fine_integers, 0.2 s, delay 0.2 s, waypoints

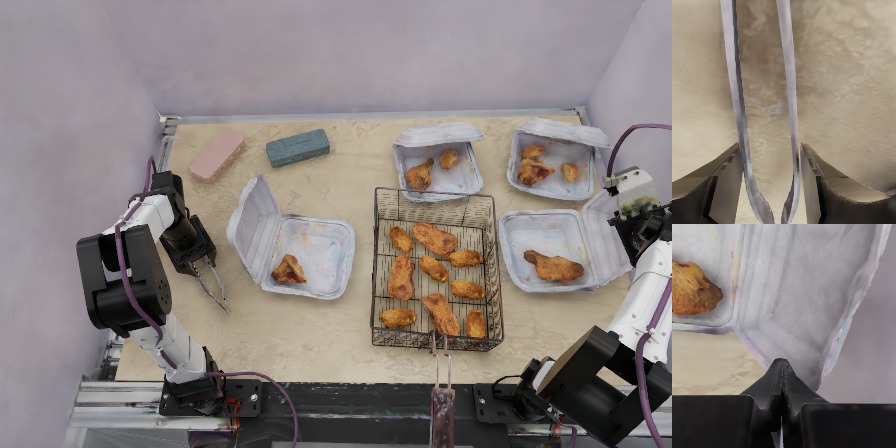R 247 -490 196, 58 -19 -80, 22 -90 37, 0. L 280 369 37, 9 6 -99, 56 -83 0, 40. Camera -157 3 986, 50 6 -87, 3 -100 -5
24668,-49028,19594,26811,4764,8108,0,28022,36905,3722,-29650,-9164,-1629,3954

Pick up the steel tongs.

25006,-47245,19693,26793,4768,8053,0,27926,36913,5630,-29687,-9245,-1618,2982
